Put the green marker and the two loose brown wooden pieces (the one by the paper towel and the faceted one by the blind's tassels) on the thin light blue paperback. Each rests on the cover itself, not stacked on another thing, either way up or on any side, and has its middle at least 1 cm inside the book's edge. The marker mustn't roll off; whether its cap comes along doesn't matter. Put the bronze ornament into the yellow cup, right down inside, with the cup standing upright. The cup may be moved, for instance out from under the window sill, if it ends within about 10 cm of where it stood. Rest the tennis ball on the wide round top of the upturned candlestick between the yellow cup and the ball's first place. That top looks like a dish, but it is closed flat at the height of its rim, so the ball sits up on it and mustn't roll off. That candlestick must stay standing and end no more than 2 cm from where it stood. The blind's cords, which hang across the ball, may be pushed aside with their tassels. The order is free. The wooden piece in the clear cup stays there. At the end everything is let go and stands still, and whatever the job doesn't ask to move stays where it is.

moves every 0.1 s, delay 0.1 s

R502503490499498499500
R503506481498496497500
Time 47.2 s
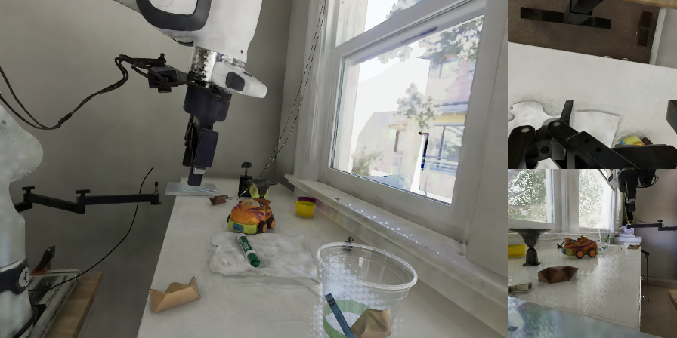C508 R471527375481597517466477591088e366443358

R506512461496492494486
R509517444494489492486
R510521429493486489478
R510523421493484488487
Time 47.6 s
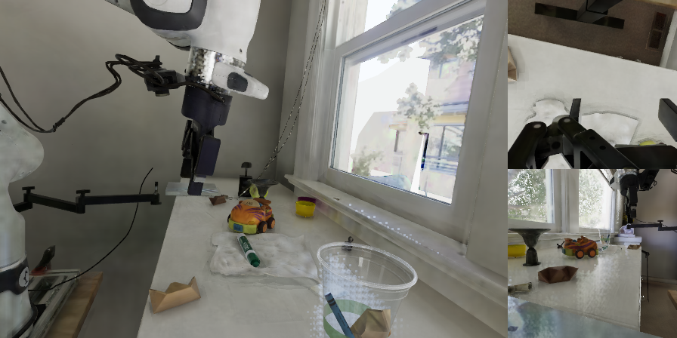C508 R474531362485598511457484589074e366443357

R509525423492482486475
R508525428491481486483
R505526443494486489486
R502527457496490493493
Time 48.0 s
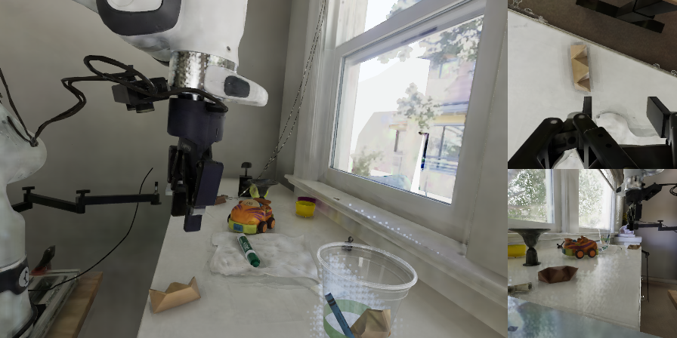C508 R477539339496600502443497582048e365444356

R501524474498494496500
R501522485499496498500
R502515492499497499500
R502509494
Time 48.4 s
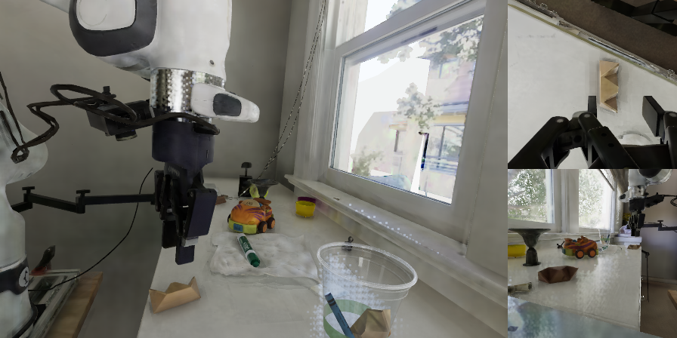C508 R477546334499600501440498580048e365444356

R502504495
R502502495
R501501495
R500501497
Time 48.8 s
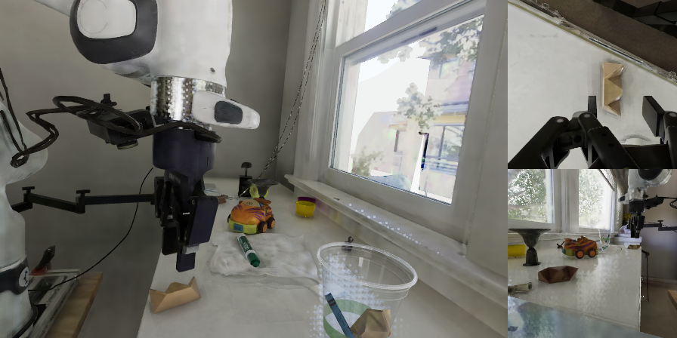C508 R477547333499600500439499579048e366444356

hold
hold
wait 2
R500509502
R499519502
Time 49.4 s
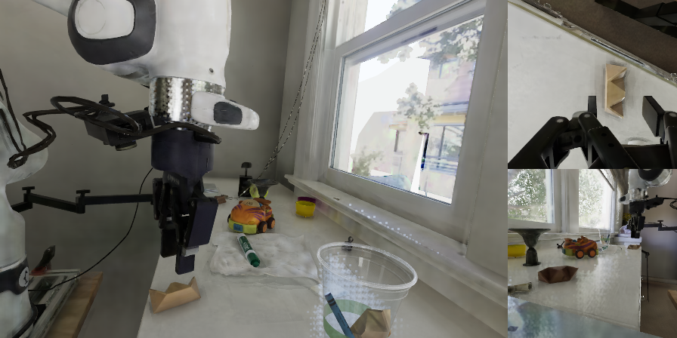C508 R477547333500600500439500579048e366444355

R498527502
R498532502
R499529501
R500523501
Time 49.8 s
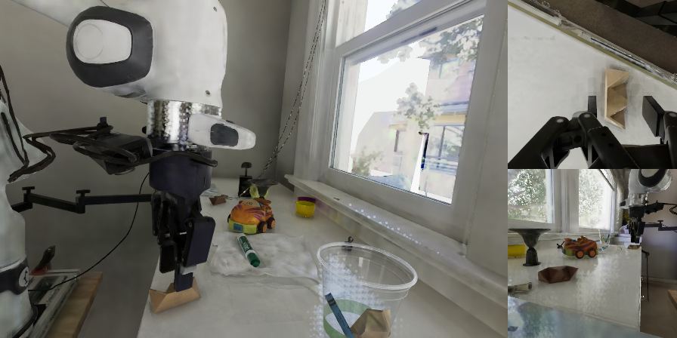C508 R477555333500600500439500579048e369443356

R501514500
R501507500
R501502500
hold
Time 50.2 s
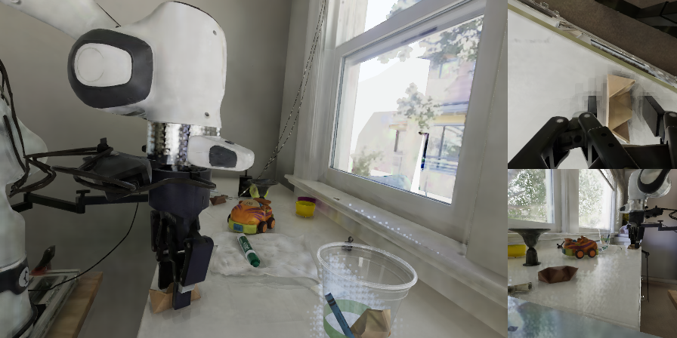C508 R477559333499600500439500579048e371443356

hold
hold
hold
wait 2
R501499501500501500460
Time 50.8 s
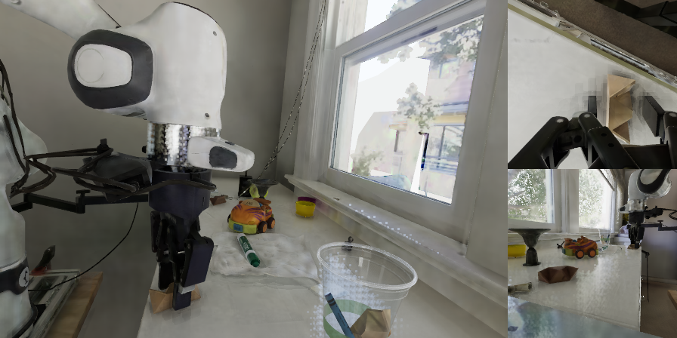C508 R477559333499600500439500579048e371443356

R501499501500501500460
R501499500500501500460
R501499500500501500465
R501499500500501500474
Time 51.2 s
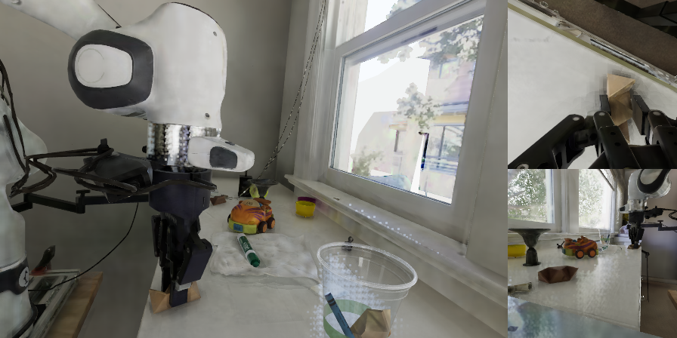C508 R477559333500600500438500579022e371443356

R500499500500501500479
R500499500500501500479
R500499500500501500479
hold
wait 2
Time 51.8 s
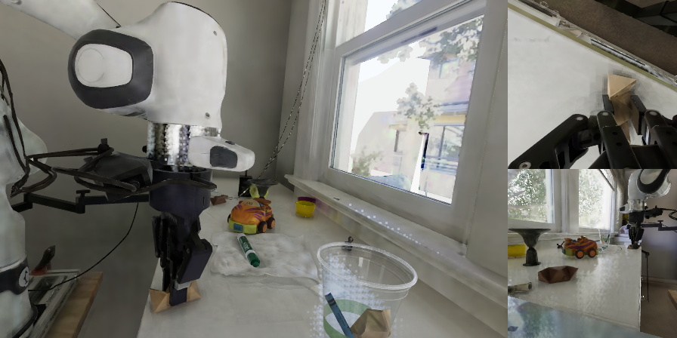C508 R477559333500600500439500579022e371443356

hold
R500488501
R500476501
R498454507
R495435514
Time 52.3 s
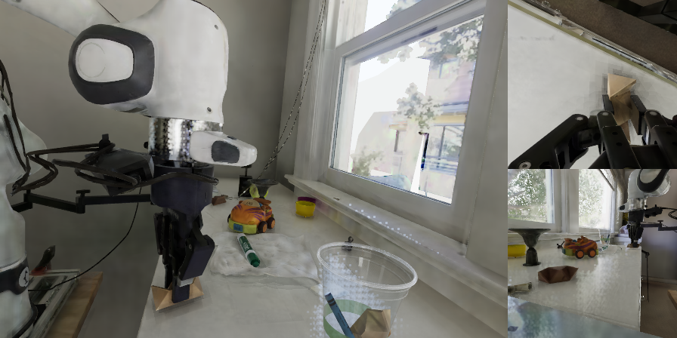C508 R478555333500600500439500580022e369443356

R491433538500501501490
R487438560501503500490
R483459582501505500490
R481478592501506501490
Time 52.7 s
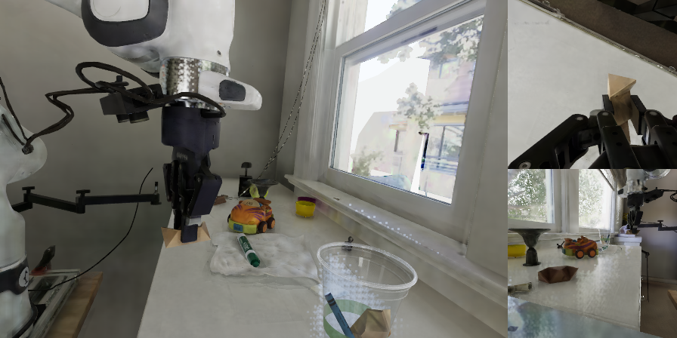C508 R478537346501600499441501581022e361445356

R479492596501506502490
R478501595501507502490
R477503594501507502490
R477503592501507502490
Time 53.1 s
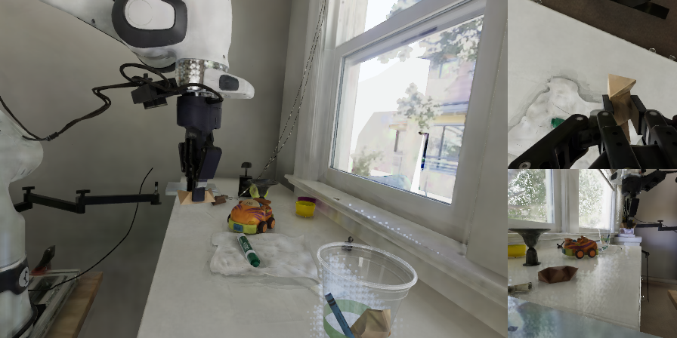C508 R475534375502600499447501585022e357446357

R478502591501507502490
R480502590501507502490
R482503590500507502490
R487503592500507502490
